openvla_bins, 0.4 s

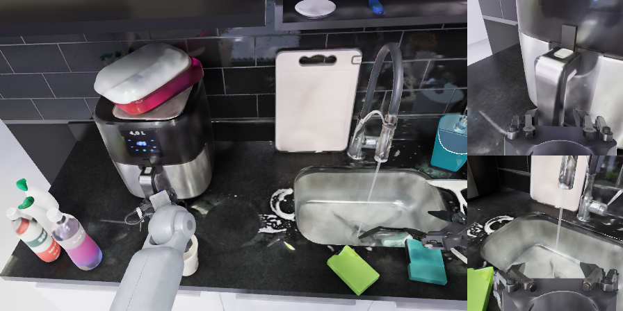R 470 167 867, -38 -11 92, 86 -41 30, 89. L -236 119 1028, -37 -17 91, 87 -41 28, 58. Camera 899, -8 -69 -72

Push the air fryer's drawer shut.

128 128 128 128 128 128 255 137 132 77 128 128 128 178
